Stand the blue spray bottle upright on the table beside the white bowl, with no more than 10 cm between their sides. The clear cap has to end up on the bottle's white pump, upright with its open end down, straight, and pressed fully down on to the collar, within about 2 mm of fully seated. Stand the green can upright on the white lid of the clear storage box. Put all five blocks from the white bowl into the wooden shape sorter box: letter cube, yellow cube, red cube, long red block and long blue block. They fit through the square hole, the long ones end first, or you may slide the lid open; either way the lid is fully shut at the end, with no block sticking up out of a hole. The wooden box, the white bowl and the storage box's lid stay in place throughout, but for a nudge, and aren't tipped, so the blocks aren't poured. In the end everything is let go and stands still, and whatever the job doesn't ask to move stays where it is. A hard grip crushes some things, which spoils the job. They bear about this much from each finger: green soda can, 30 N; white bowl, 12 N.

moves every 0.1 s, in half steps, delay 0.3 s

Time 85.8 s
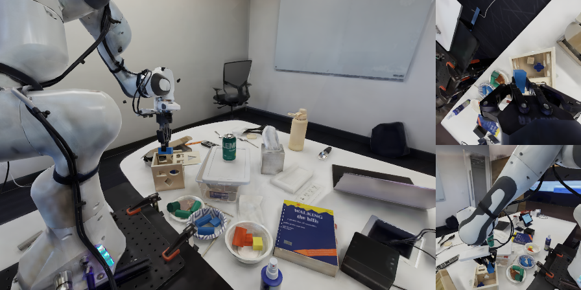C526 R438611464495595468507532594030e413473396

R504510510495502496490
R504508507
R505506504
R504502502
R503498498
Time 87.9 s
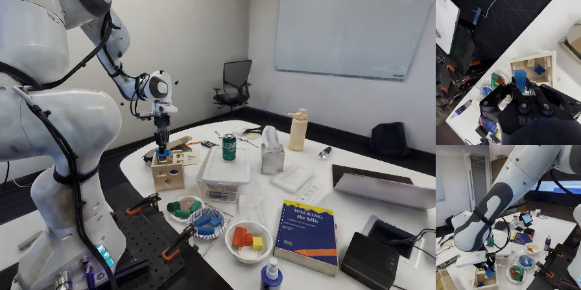C526 R434615465496593464508536593030e411477399

R502568515
R503560520
R501556521
R501552521
R501550521
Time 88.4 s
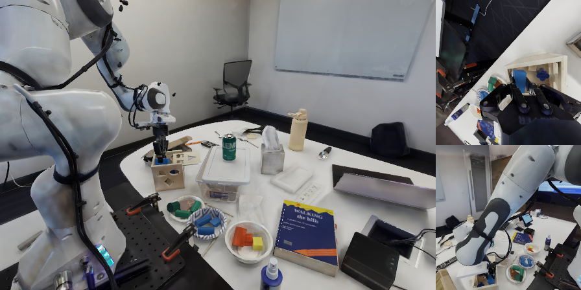C526 R433626463498593464509536593030e409482403

R501548521
R500546519
R502546518
R502544518
R502538518
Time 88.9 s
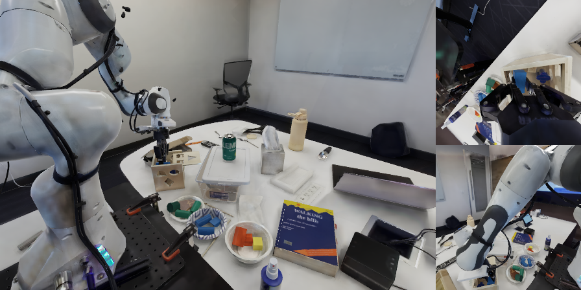C526 R433631463498593464509536593030e409486405

R502534518
R499528517
R499526517
R499526517
R501526516
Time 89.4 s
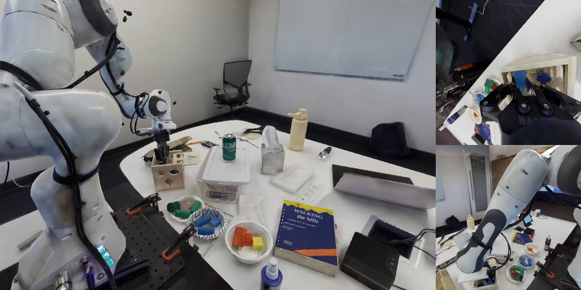C526 R433633464498593464510536593030e409488406

R501524513
R502518508
R500510504
hold
R498496501
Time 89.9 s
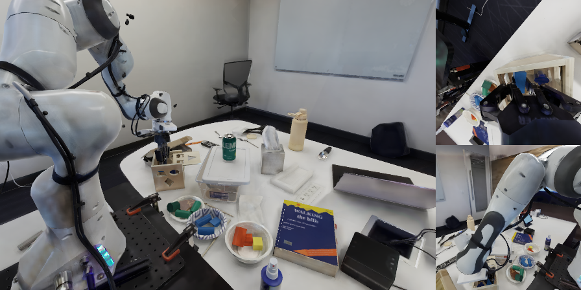C526 R433636465497594465510535593030e410489407

R497494499
R499494498
R499494498
R499494498
R499494498
R499494498
R499494498
R499494498
R499496498500500500514
R500496496500500500509
R500498496500500500509
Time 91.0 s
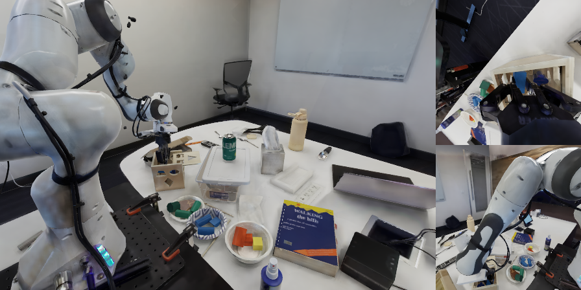C526 R433637466497594466509534593030e410490408

R500498496
R500500493
R500500493
R500500493
R500500496
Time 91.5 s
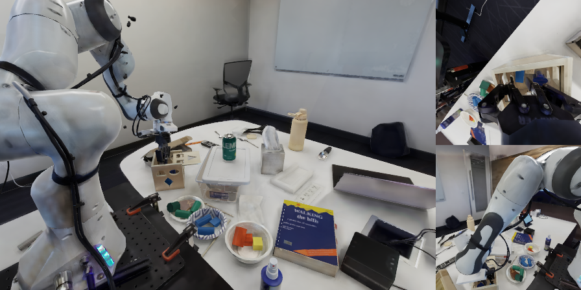C526 R433636466496594466509534594038e411490408

hold
hold
hold
R503454501
R503408501
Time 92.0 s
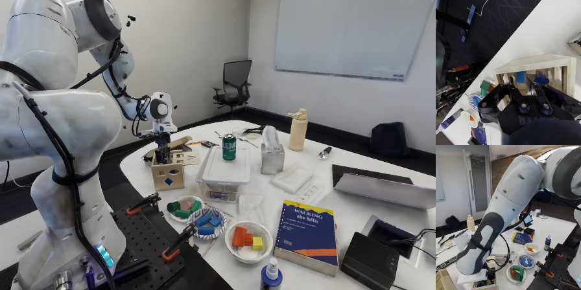C526 R433636466496594466509534593038e410489407

R507366496
R509340485
R530366461502498496510
R551404438506498494510
R564442421506498491507
R573474416508498490500
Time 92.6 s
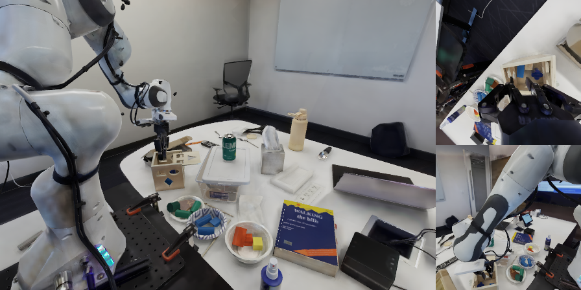C526 R433620467495595468509532594040e411480401

R574490417511496491500
R573498420513494490500
R556496442509494492500
R555494445510494494500
R559492447512494493500
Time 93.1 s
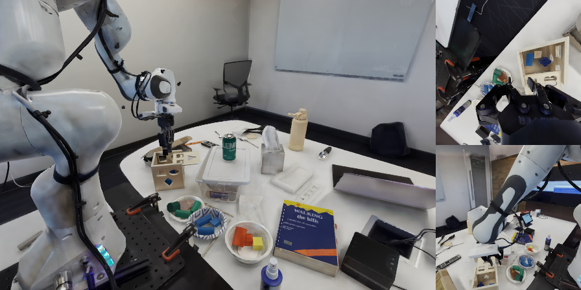C526 R444611455497596473510527596048e415468390

R572492442515494493500
R559492454510494494500
R561490451511494495500
R564490451513494494500
R573490443515494493500
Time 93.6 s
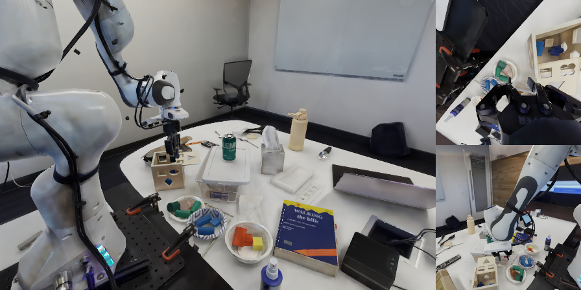C526 R454613443501598479509521597048e419462384

R560490456513496494500
R563490454513496494500
R565490453513496494500
R575490447515494493500
R562490460511494495500
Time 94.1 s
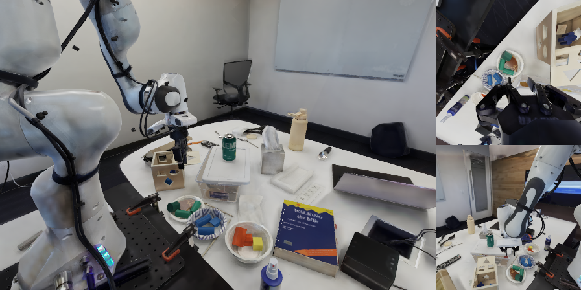C526 R464613432503599486508514599048e423459378

R563490457513494494500
R565488458513494494500
R575490450515494493500
R563490461511496495500
R566490459513496494500
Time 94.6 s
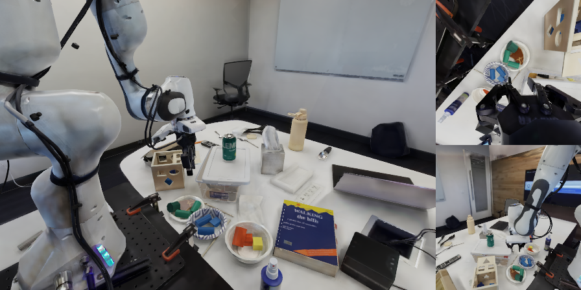C526 R473614422506600492507507600048e428457374

R568490458514496496500
R576492451516496495500
R561492465514498496500
R564494463514498496500
R566496462514496496500
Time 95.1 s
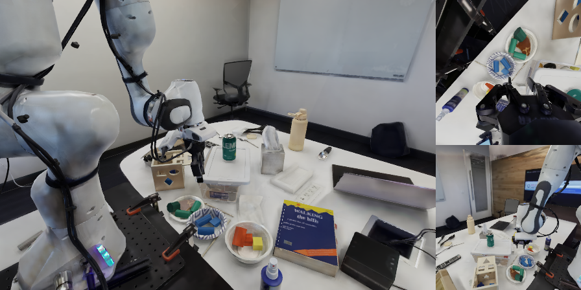C526 R484614412509600499504501600048e434455370

R574500452513496494500
R564498463510498496500
R566502459510498496500
R566506459510498496500
R574512452511498495500
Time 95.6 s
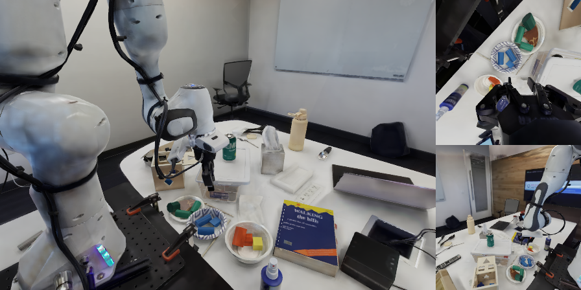C526 R494615402511599506503494600048e443455365

R565512460510498496500
R569522455508500498500
R568528458508498498500
R573536458508498498500
R563532476507498500500
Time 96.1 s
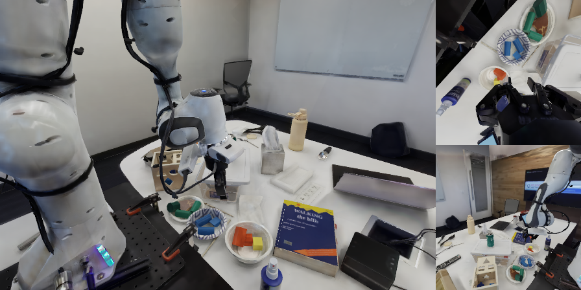C526 R504615391513599511502489599048e453456357

R567536475507498500500
R572540477507498500500
R578542474509498499500
R569540479507498500500
R566540481507498500500
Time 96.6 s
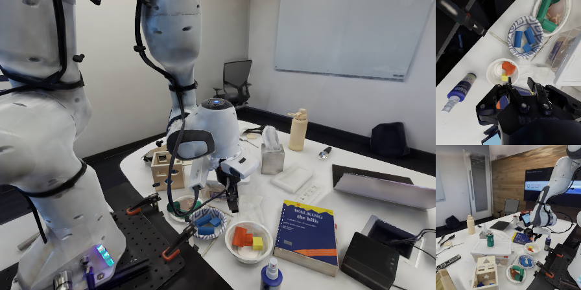C526 R512618380514598512501487599048e462459350

R558538488507498500500
R556534492506498499500
R552532494
R547530497
R543526497
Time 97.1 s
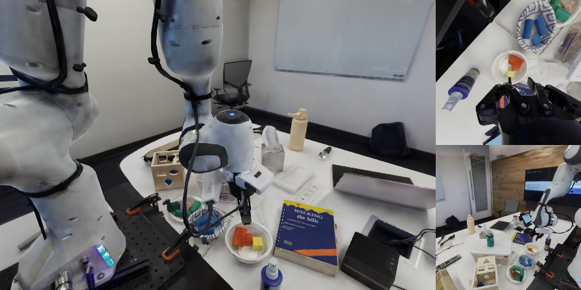C526 R520622373513598514501486599048e470463344

R542526495
R541524494
R541524494
R539524495
R534522498
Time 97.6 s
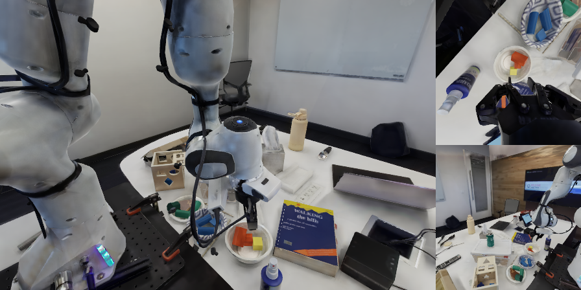C526 R524625370514598515501485599048e474466341

R532518502
R528516504
R526514505
R526514505
R525514506
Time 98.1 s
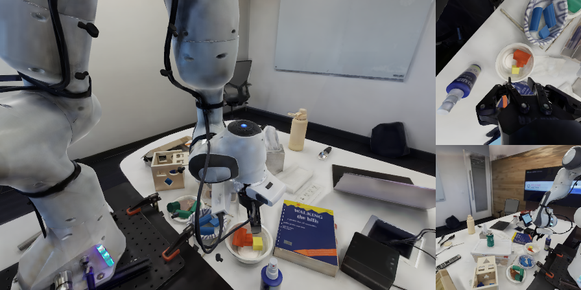C526 R526627369514598515501485599048e476467340

R521514504
R515512502
R508508502
R502502503
R498498504
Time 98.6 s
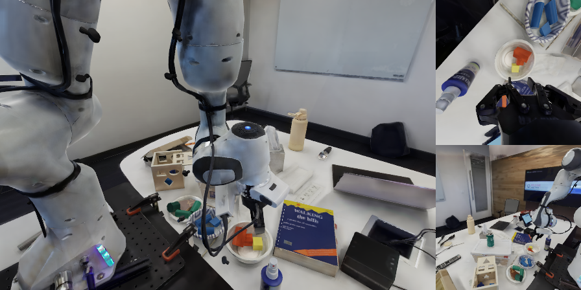C526 R528628369514598516499484599048e477468339

R498494504
R497494502
R497494502
R497494502
R497494502
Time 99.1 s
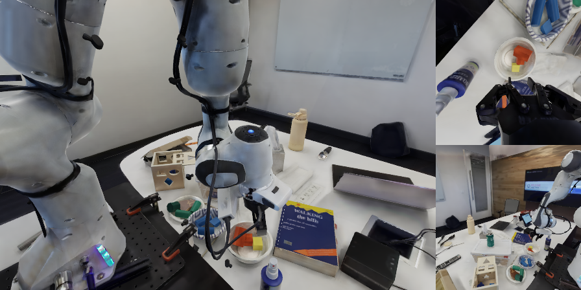C526 R530629369514598516500484599048e479470338

R497494502
R497494502
R496494500
R496494500
R496494498
R496496498
R497498499
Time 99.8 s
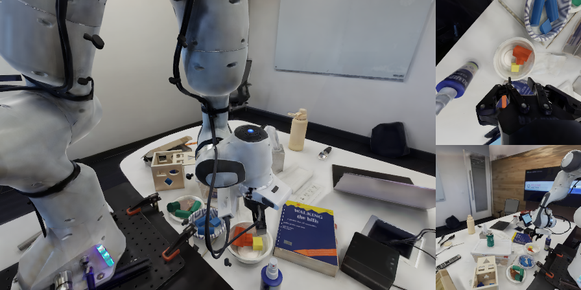C526 R530629370514598516500483599048e479470339

R499500498
hold
hold
hold
R495530503505504490500
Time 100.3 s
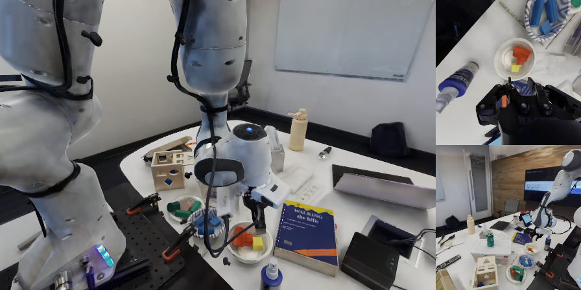C526 R529628369514598516500484599048e479470338

R489558505511506479500
R485570507514506480500
R485592509514506484500
R498598513512506488500
R508578514509504492500
R519574516507502496500
R527568514
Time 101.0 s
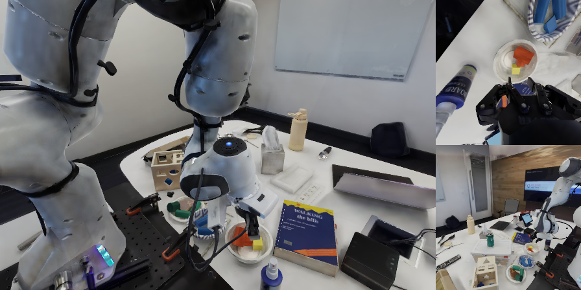C526 R527635370525595519501480598048e486478335

R530564510
R524554504
R520552502
R517550501
R515548502498496497500
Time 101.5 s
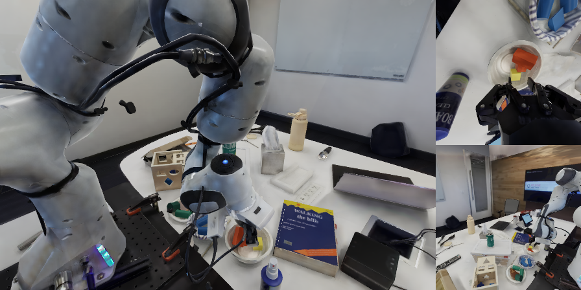C526 R528644373527594522503476597048e494489334

R515546502498494497500
R514546501498494497500
R513544499498496497500
R513544499
R511538498
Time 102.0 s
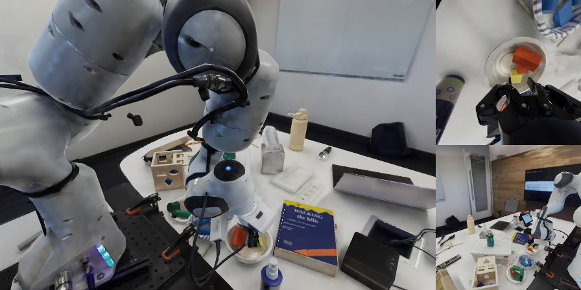C526 R529648374527594522504476597048e497494334

R508534498
R507528496
R506526494
R505524492
R505524492
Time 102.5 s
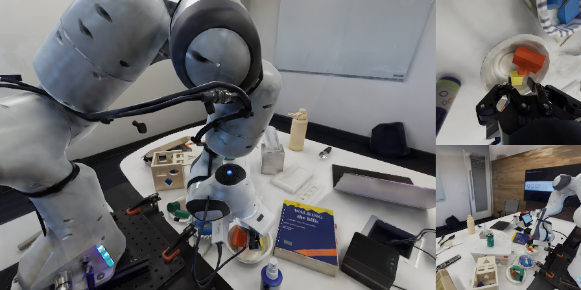C526 R530651375527593523503476597048e498498335

R504522495
R503516498
R503510501
hold
hold
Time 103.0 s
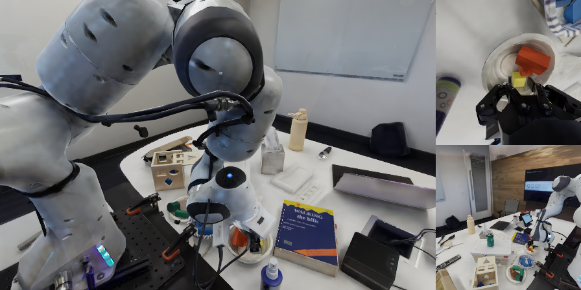C526 R531653374528594522502477597048e499500335

R500494500
R499494498
R499494498
R497494499
R497494499
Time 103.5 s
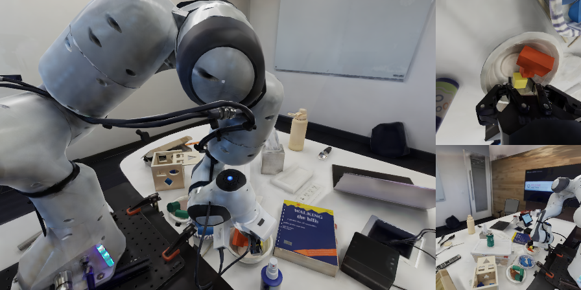C526 R531655374528593522501477597048e500501335

R497494499
R497496499
R497496499
R497494499499500503460
R497496499499500503460
R497496499499500503460
R494498499499500503465
R496500500499500503469
R496500500499500503469
R497502499501500502469
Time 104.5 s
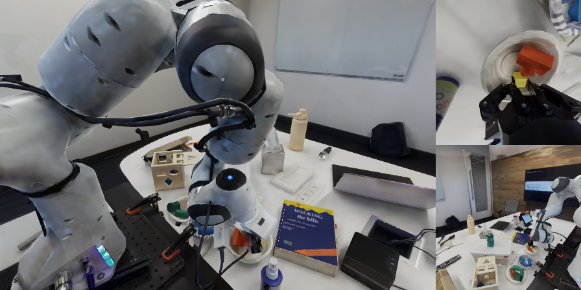C526 R532654374529593522501477597031e500501335

hold
hold
hold
hold
R500458500
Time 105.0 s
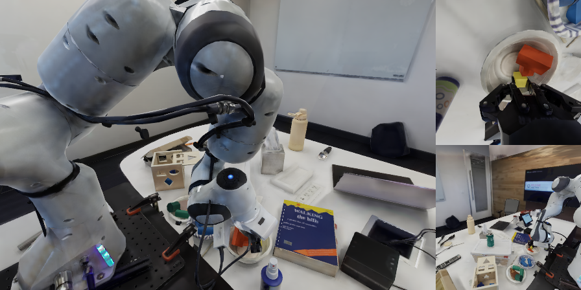C526 R531654374527594522501477597031e499500335

R500414500
R494370509
R486338516
R466328533
R448330541499498503490
R434364550498498504490
R431396552499498506490
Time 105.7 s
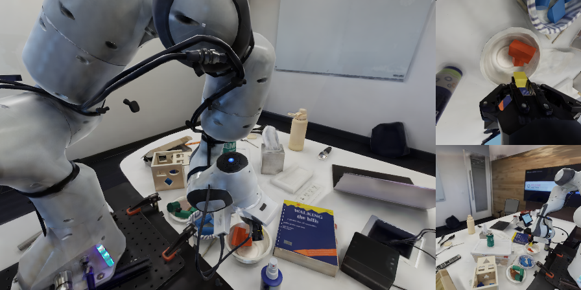C526 R532640376528593523501476597031e492487336

R434422552
R452448541498500504490
R453464550499500503490
R452474560499498503490
R447480570501498502490
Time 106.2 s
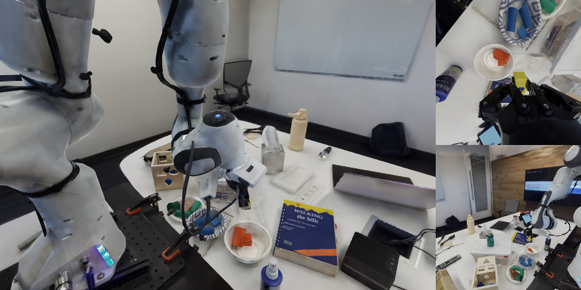C526 R522620385524594524499475597031e475466340

R458484561
R456484567503498501490
R456486569504498502490
R450486575504498502490
R460488565
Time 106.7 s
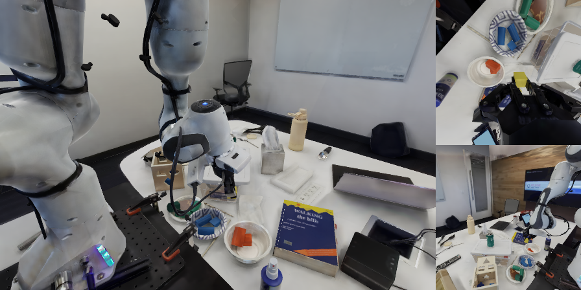C526 R510616396520595525497476597031e468462348

R456488567501498502490
R454488570502498503490
R448488579502498503490
R461486571
R459486574504498502490
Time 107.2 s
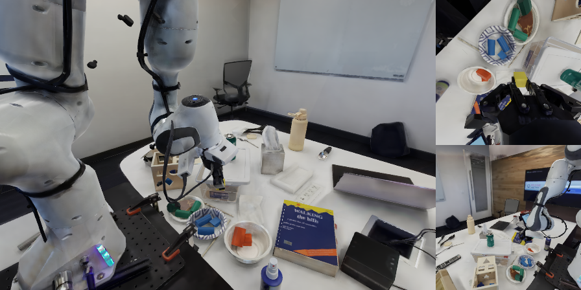C526 R501616406517595526495475597031e465461354

R458488580504498502490
R451488589505498504490
R461490578
R458490580505498504490
R456490581505498504490
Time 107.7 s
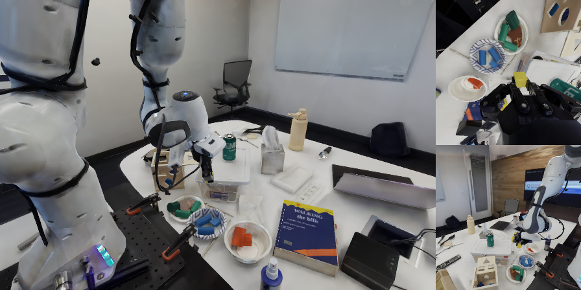C526 R490615416514595526493474596031e460460360

R450492587505498504490
R460492576
R457494578505498504490
R455496579503498505490
R449496585504498507490
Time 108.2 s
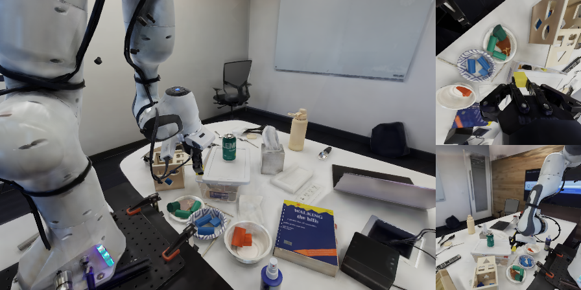C526 R481615427511595528491473596031e456460366

R459498574503500505490
R455498579505500504490
R453500580503500505490
R446502587504498507490
R454504578504498507490
